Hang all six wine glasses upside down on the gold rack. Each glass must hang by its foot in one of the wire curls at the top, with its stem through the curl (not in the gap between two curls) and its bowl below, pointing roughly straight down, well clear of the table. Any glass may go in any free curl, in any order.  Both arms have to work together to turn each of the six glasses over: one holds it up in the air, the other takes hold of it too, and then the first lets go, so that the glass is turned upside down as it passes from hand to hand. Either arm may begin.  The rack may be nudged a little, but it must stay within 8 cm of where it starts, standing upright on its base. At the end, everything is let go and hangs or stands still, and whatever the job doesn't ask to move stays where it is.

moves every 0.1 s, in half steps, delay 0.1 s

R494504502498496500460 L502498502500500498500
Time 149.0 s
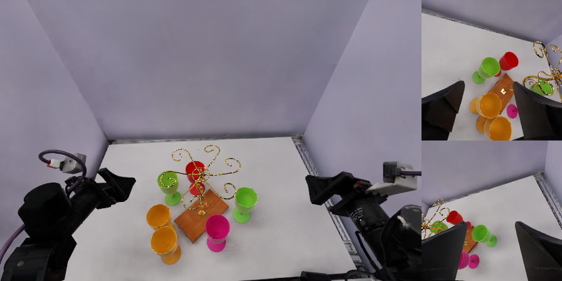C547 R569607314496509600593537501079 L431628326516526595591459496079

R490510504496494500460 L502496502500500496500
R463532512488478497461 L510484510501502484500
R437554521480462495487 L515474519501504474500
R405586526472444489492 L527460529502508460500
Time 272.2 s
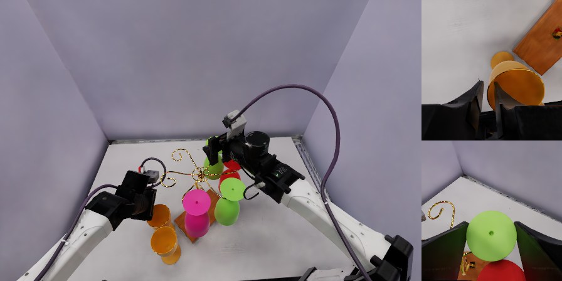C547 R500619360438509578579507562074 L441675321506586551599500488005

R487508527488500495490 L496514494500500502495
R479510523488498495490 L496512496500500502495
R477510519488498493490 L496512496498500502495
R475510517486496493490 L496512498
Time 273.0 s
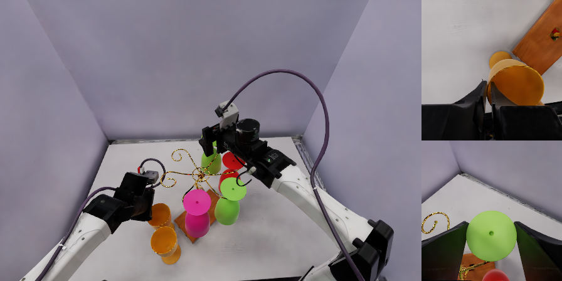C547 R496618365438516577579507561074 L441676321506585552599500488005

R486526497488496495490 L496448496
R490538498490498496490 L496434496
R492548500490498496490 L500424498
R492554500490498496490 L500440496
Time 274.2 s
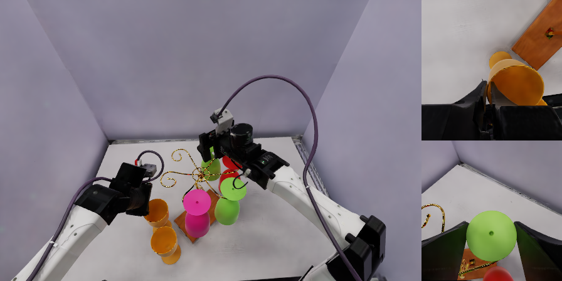C547 R495626365438522576578507562074 L440666321505586550599502488005

R496500498 L502496498
L502496500
L502496500
L502496500
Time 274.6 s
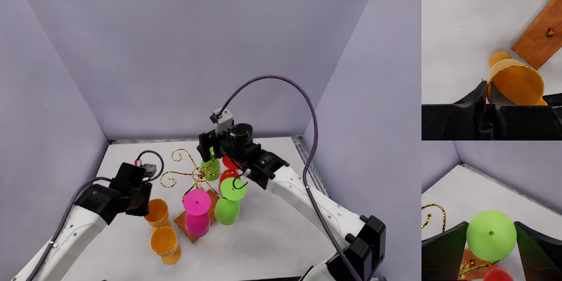C547 R494626365438522575578507562074 L440666320504587550599502488005

L502496500
hold
hold
hold
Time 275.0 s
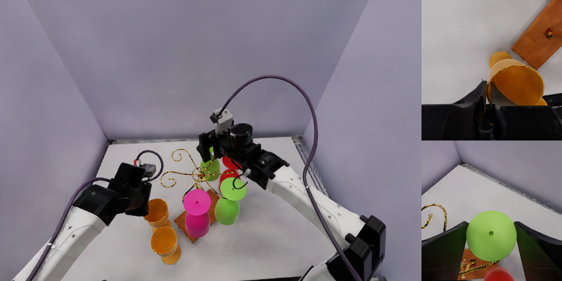C547 R494626365438522575578508562074 L440665320505586551599502488005

hold
R500500500500500500514
R500500500500500500506
R500500500500500500505
hold
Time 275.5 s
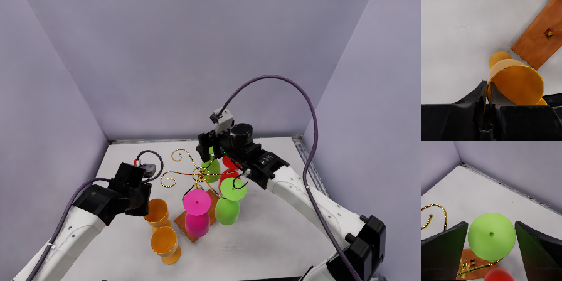C547 R494625365438521575578508562078 L440665320505586551599501488005

hold
hold
hold
hold
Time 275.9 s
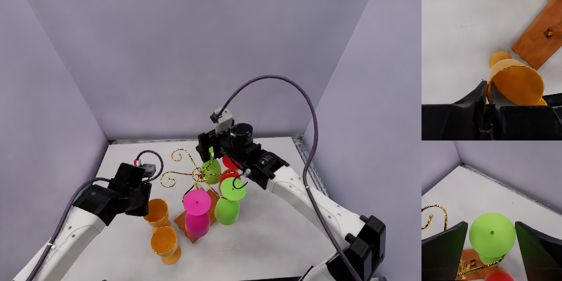C547 R494625365438521575578508562078 L440665320505586551599501488005

R500496500
R500490500
R500470500
R500452500
R502444500498500504500 L496488510508498498495
R502458500494498506500 L489476516518494495495
R504476498487496515500 L477444533540488492495
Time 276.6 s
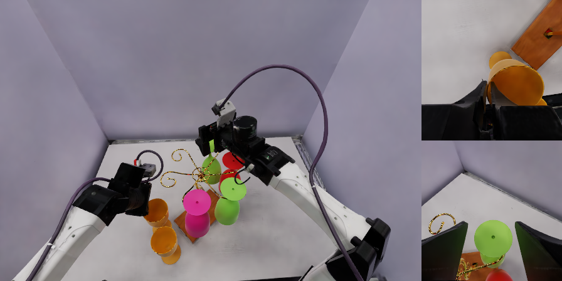C547 R494614364436515576577509563078 L440665321505585552599501488005

R508478500483496523500 L464416548561482489495
R512472501476496535500 L455396560575478487495
R516458501474496545500 L451390568581476490495
R516446497470494555500 L457384572583476490495
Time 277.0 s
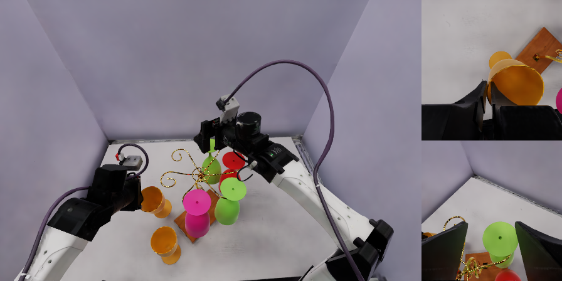C547 R494612363432514572572529563078 L435648329506559581600494497005

R515436489467494561500 L461378576585478488495
R513432483463492564500 L475368571587484486495
R515432479459490566500 L485358565589490482495
R515440479453488566500 L508352552589502480495
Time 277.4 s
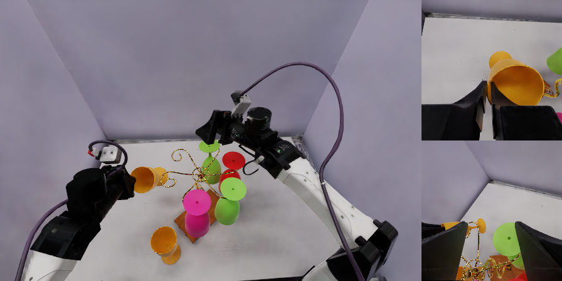C547 R495606362428508569560555557078 L432633337503528596599488501005

R515450481449486564500 L524348541589512478495
R513462479443486562500 L551354526585528480495
R511472478439484561500 L571358513583540482495
R513474477435482559500 L592370500579552487495
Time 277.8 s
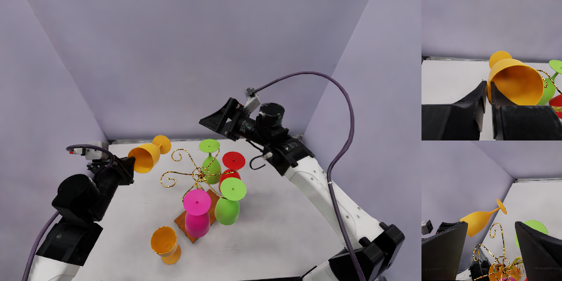C547 R496601360423502563537583542078 L437614343512490599597481487005

R515470477433480559500 L607380489574560493495
R515470479436480553500 L611396477570564501495
R515470479440482549500 L611418475562562507495
R513476483452484538500 L589444472550550508495
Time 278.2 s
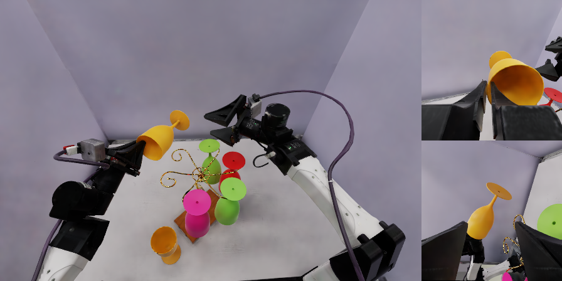C547 R497598358417500556510598514078 L452597343537459584589489455005

R513482489463488528500 L569460471540538508495
R512486493477494519500 L541478476526524505495
R512490497487498511500 L521484479518514501495
R512498501494500506500 L509496488510508500495
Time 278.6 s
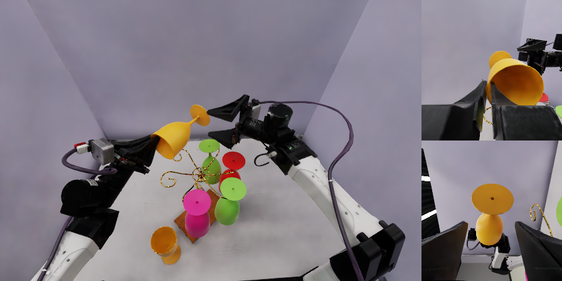C547 R497596356415499552498600499078 L461592340551449569581500441005

R514496503 L506508496
R514496503 L504514502
R514498505 L504518506
R512500505 L502518508
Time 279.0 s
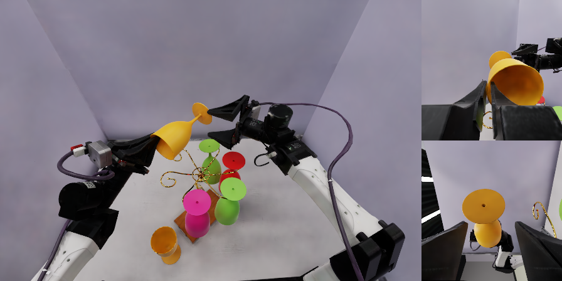C547 R498595356414498552496600498078 L461591339552447567579502439005

R508500500 L500514508
L500508504
hold
hold
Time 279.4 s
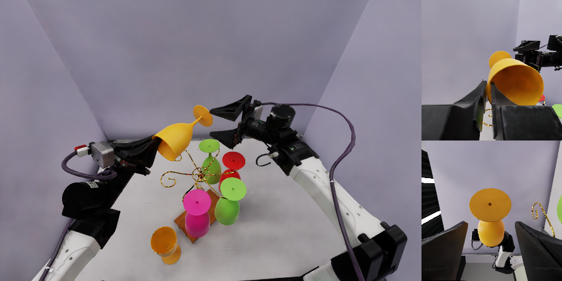C547 R499595356415498552496600498078 L462593340552448567579501439005

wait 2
R504500506
R507500512
R507500512 L502500498
R504500510 L504500496
R498500506 L516500491500504500495
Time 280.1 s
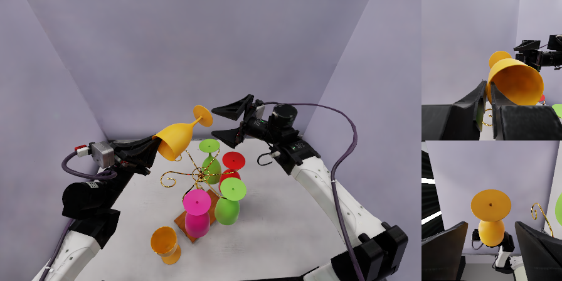C547 R501595357415498553496600498078 L462593340553448567579501439005

R496500506 L527498485500508500495
R496498506 L535498480500512500495
R496500506 L535496478500512500495
R496500506 L529498481500510500495
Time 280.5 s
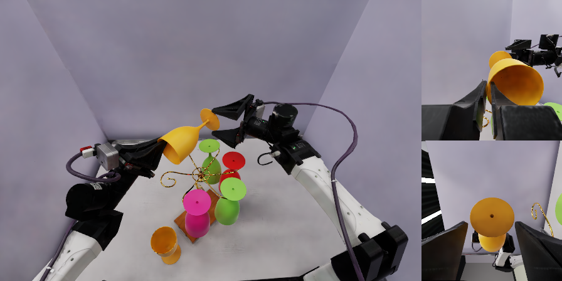C547 R501595357415498552496600498078 L467593337557448564575501434005

R498502504 L523498485500508500495
L512498491
L504498496
hold
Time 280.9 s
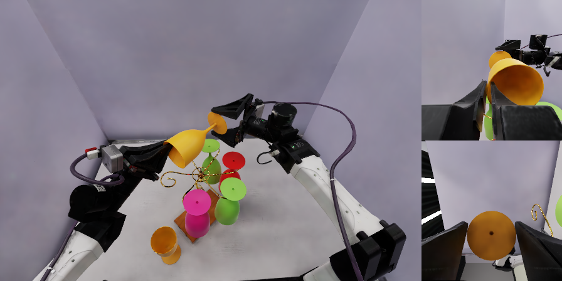C547 R500595358415498552496600498078 L471593335559448561572501431005

hold
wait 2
R500500500500500500484
R500500500500500500484
R500500500500500500488
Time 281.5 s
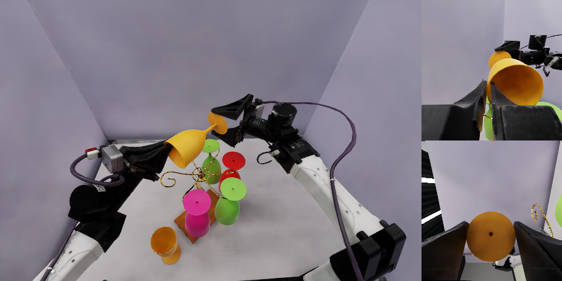C547 R500595358415498552496600498074 L471593335559448561572501431005

R500500500500500500489
R500500500500500500489
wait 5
L500498500500500500523
L500498500500500500523
L500498500500500500520
hold
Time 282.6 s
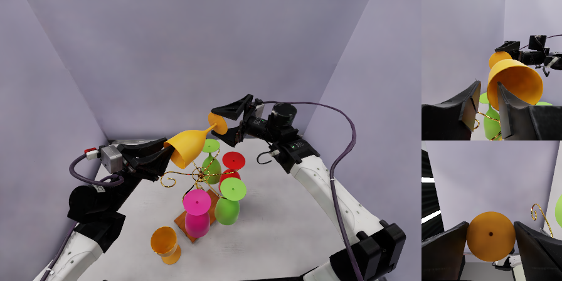C547 R500595358415498552497600498074 L470593335559448562572500431027

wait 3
L498500498
L496500496
L481500477
L468500457
L458502448
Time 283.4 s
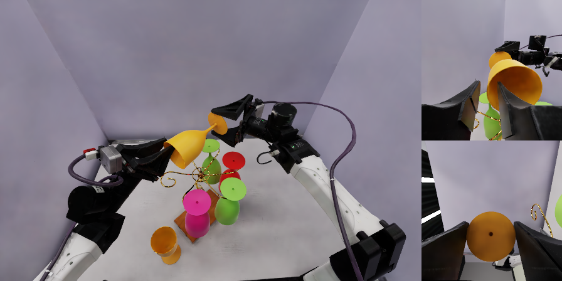C547 R500595358415498552497600498074 L467590331558446561573501432027

R500500500 L462516450
R494498506502502500490 L479538471482504501500
R485498511506506498490 L489556485468504501500
R471498517510510494490 L492582496448502500500
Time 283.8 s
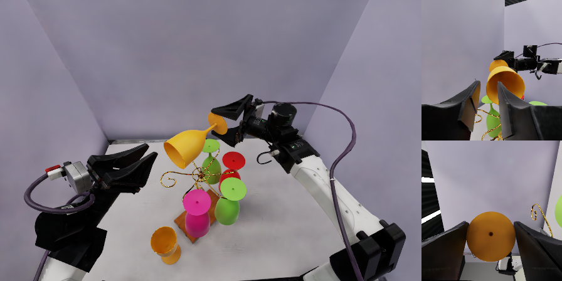C547 R500595358415498552497600498074 L462587322557444560574502433027

R459496522516514493490 L488598495434500497500
R441496517520514491490 L484610493422496497500
R433498517523516489490 L484620495414494494500
R429500517525518487490 L486624493408492496500
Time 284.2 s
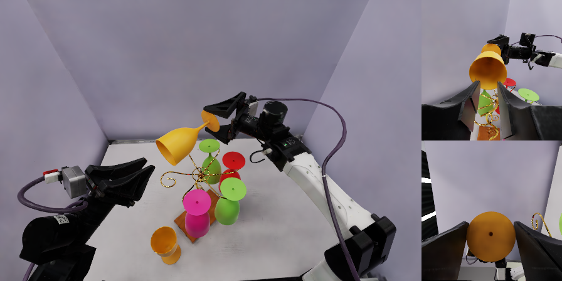C547 R492595361417497556500600506074 L459598319555462574574483435027

R427500517525520487490 L487622487408490496500
R423500513531522483490 L489626479408488498500
R421502511533522481490 L487632473406486500500
R420508508541522474490 L487638469404484506500
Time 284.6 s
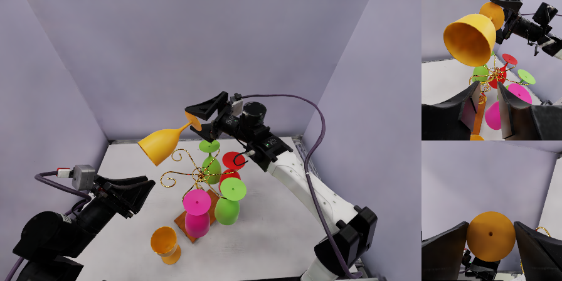C547 R479595361420495560507598518074 L458613315552494585576458451027

R422512507547520468490 L483640467403480510500
R426520505556520458490 L483644467403478518500
R428526501562518451490 L481650467403476524500
R436534497567514441490 L478646465409474530500
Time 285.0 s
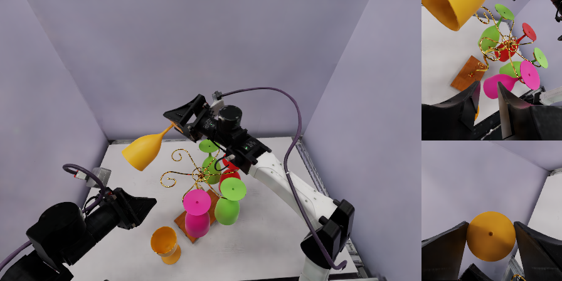C547 R465598361422493562523589539074 L456630309545535582582448478027

R444540494569512435490 L474634461416474534500
R456550492569508429490 L472620459424474539500
R464558490567504427490 L470608459432474541500
R472566489565500423490 L470600461438476545500
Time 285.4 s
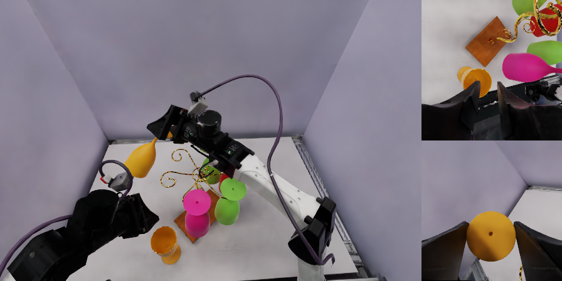C547 R456605358421498561549557565074 L454650302525575562593464507027

R477570487562496421490 L470594461442478549500
R485568487555494424490 L470578465450482548500
R489564487551492430490 L471566467458484546500
R496550490538492446490 L473544475470488535500
